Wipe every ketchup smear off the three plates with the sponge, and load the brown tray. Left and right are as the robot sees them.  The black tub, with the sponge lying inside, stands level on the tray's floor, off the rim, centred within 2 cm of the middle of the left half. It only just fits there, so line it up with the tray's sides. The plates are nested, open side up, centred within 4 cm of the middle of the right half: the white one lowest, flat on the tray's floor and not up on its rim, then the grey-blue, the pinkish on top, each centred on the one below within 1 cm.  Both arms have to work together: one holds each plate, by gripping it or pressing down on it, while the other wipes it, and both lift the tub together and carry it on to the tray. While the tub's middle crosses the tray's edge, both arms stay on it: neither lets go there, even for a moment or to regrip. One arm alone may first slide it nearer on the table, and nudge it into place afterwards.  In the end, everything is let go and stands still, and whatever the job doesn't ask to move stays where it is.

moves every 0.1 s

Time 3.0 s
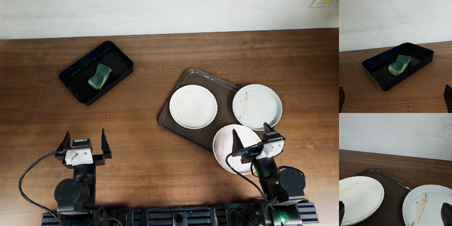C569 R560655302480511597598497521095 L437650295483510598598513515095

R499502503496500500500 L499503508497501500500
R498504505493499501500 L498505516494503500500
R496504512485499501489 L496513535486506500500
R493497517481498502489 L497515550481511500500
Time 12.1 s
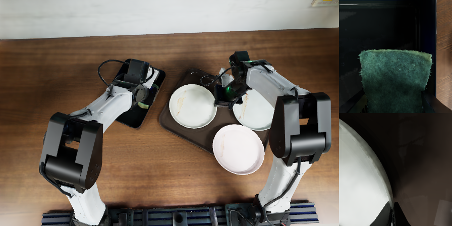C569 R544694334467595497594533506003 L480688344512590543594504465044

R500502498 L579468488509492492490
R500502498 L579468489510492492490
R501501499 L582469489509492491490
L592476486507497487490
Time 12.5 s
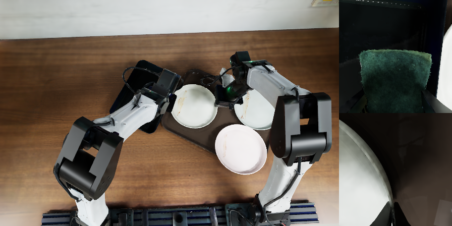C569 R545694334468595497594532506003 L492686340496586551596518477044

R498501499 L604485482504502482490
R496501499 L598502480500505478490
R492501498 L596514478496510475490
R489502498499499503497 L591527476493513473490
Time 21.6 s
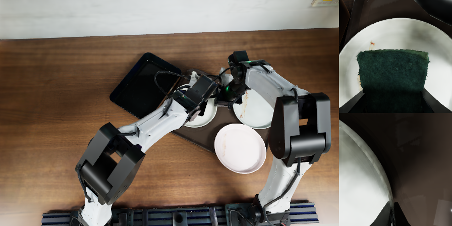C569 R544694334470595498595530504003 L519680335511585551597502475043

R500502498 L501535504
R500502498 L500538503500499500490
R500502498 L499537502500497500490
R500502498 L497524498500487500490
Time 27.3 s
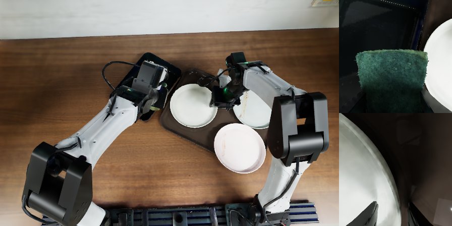C569 R543695333470595497595530505030 L487670337513585551597501474042

hold
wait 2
R501494500
R501488500
R501475501
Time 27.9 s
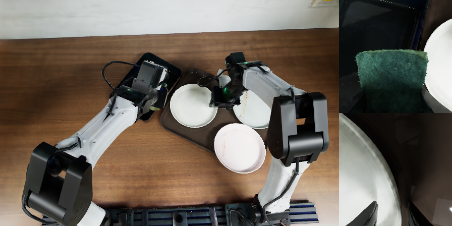C569 R542695332471596495596529505030 L487670337513585551597501474042

R501463502
R507453511505501501500
R514446520509502502500
R537447520512501501500
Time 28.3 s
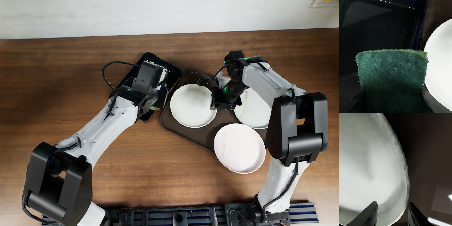C569 R543690329472595487596528504030 L487670337513585551597501474042

R559450520514501501500
R579453519516501500500
R586456518516499499500
R585458515516497498500
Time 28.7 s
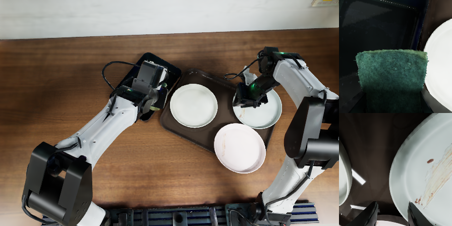C569 R566685330472596492596529501030 L487670337513585551597501474042

R585459515516496497500
R586461513516495497500
R586464511515495496500
R576479509512495497500
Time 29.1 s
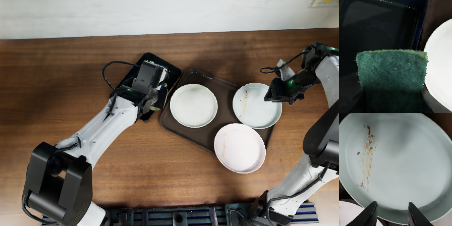C569 R592678333473596502596527504030 L487670337513585551597501474042

R564494506508495497500
R544501504506496498500
R531500503506497499500
R520491505506498498500
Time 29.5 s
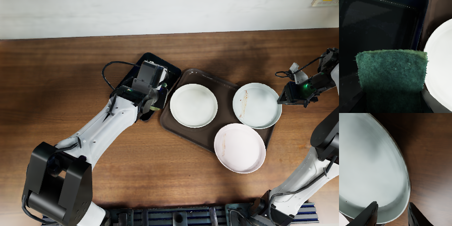C569 R603683332473596501596527507030 L487670337513585551597501474042

R516486506507499498500
R514485507507500498500
R514484507506501498500
R514484507506501499500
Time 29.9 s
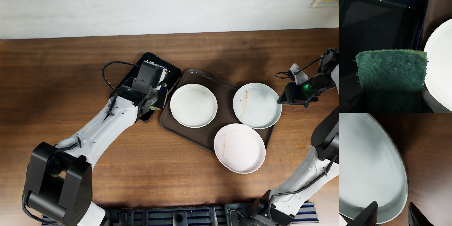C569 R604683333473596501596527509030 L487670337513585551597501474042

R514484507506502498500
R511487505505501499500
R505490503503501500500
R502491503
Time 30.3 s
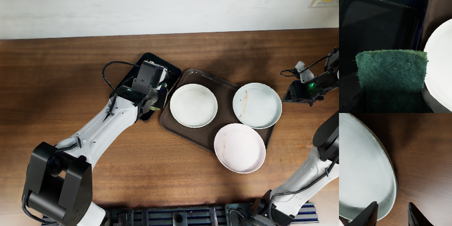C569 R607681334475597505596525509030 L487670337513585551597501474042

R500493503
R499495501
R499495501
R500495500
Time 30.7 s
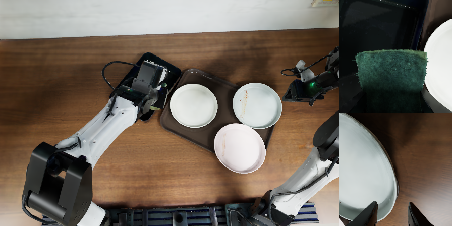C569 R607681335474596506596525509030 L487670337513585551597501474042

R500496500
R500496500
R500496500
R500496500
R500496500
R500497500
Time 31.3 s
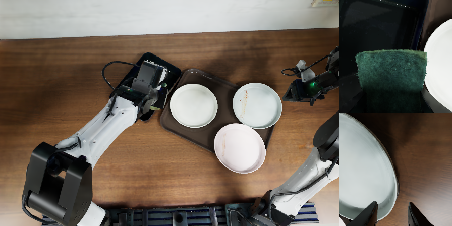C569 R607680335474596506596525509030 L487670337513585551597501474042

hold
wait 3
R499506500
R498510500
R496518499
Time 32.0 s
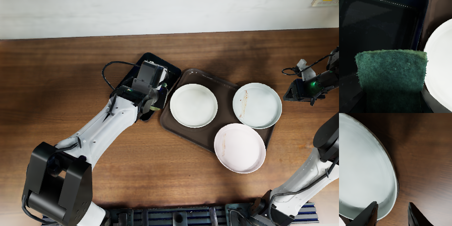C569 R607680335475596507596525509030 L487670337513585551597501474042

R493527498
R490531496498500502500
R489530497497500502500
R490525497497500502500
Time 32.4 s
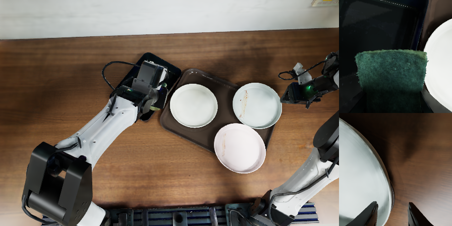C569 R608685335475596509597524510030 L487670337513585551597501474042

R491523497497500502500
R490521496496500503500
R490518496496500503500
R490517496496500502500
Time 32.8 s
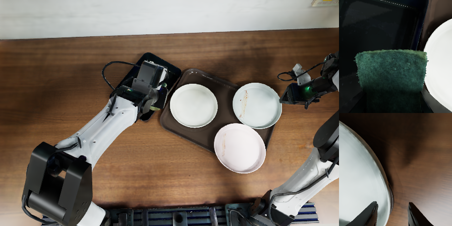C569 R607686335475596510597524510030 L487670337513585551597501474042

R491518496496500502500
R491517496496500502500
R491517496496500502500
R493515496496500502500
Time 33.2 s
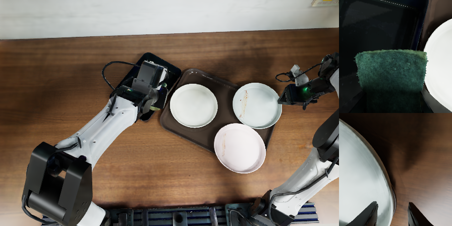C569 R606688335475596509596524510030 L487670337513585551597501474042

R496512497497500502500
R498510497497500501500
R499507498
R500503500
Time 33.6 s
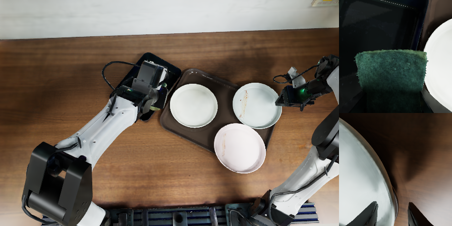C569 R605690334473596506596526509030 L487670337513585551597501474042

hold
hold
hold
hold
R501499500500500500469
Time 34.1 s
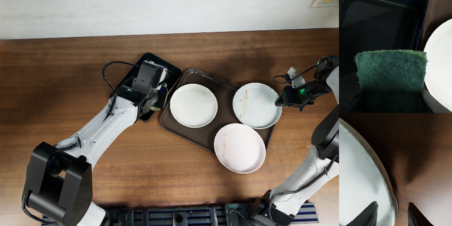C569 R605691334473596506596526509020 L487670337513585551597501474042

R501499500500500500469
R501499501501500500490
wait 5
R501491501
R501482502
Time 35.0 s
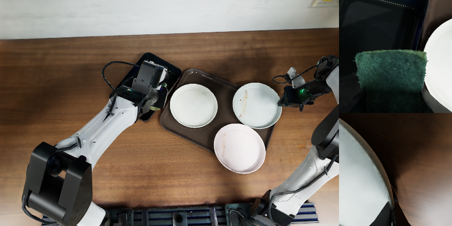C569 R605691334473596506596526509003 L487670337513585551597501474042

R501466505
R502452509
R490455510502502499497
R477463508502503499497
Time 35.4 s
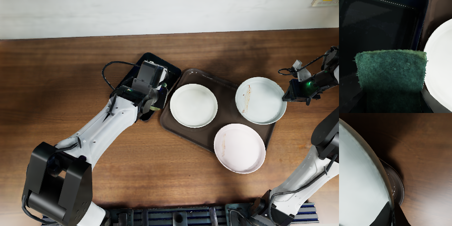C569 R605682335473596504596527508003 L487670337513585551597501474042

R454476502500504500497
R439480499501506500497
R431485495500508501497
R430489494499510502497
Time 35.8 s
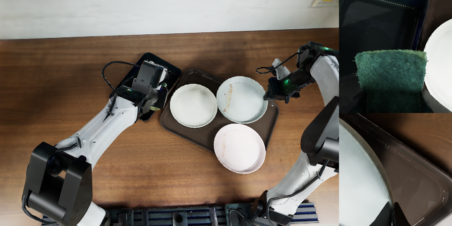C569 R584680335473596501596527506003 L487670337513585551597501474042

R431492493498512503497
R432493493498513503497
R432492493498513503497
R432492493498513503497
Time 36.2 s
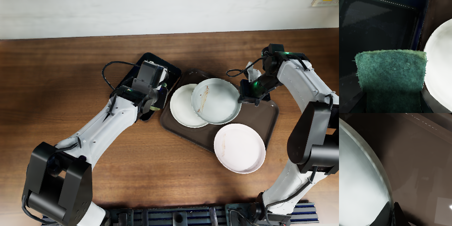C569 R561683333472596499596528499003 L487670337513585551597501474042

R442497494499512503497
R453501495499511503497
R470501495500509502497
R481500497500507502497
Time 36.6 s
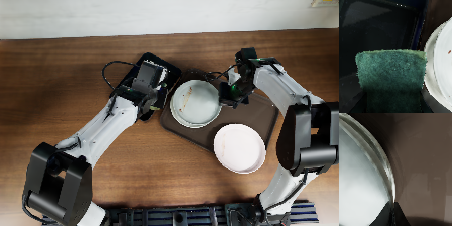C569 R546686331471596500595529492003 L487670337513585551597501474042

R490497497501505501497
R495494498501503501497
R497493498
R498492499
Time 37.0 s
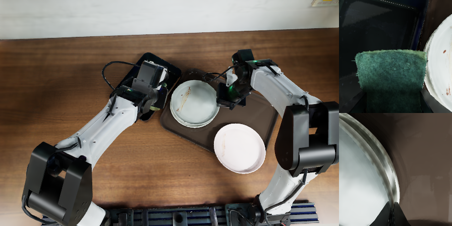C569 R545687331471596500595529489003 L487670337513585551597501474042

R498492499
R498491499
R498492499
R498492499
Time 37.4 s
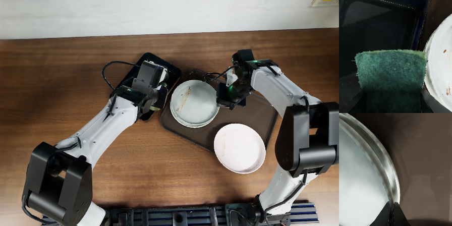C569 R545687331471596500595529489003 L487670337513585551597501474042

R498493499
R499496499
hold
hold
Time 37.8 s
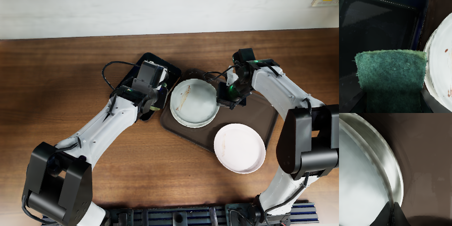C569 R544685331470595502595530489003 L487670337513585551597501474042

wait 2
R500502500 L513502500499501500490
R500504500 L526504499500503500490
R500508500 L551508500500506500490
R499512500 L572513502500509500490
R499513501 L574519503499509501490
